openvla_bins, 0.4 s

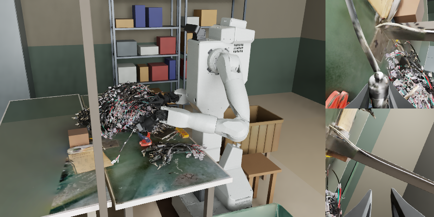R -82 -33 1946, -76 25 -60, 25 -73 -63, 24. L -164 129 1767, -77 45 44, -50 -87 1, 23. Camera 881, 0 -94 -34

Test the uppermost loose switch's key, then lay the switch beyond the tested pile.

128 128 128 128 128 128 69 125 163 110 130 112 118 0
